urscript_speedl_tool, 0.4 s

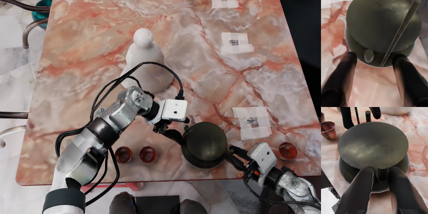R 180 638 160, -65 43 63, 70 1 71, 11. L 63 647 223, 69 70 -18, -24 -2 -97, 43. Camera 1059, 0 91 41, 100 0 0

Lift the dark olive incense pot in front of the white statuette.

speedl(in_tool([0.000, 0.000, 0.000, -0.01, 0.00, 0.00]), a=5) # right
rq_move(255) # right
speedl(in_tool([0.000, 0.001, 0.000, 0.00, 0.00, 0.00]), a=5) # left
rq_move(101) # left
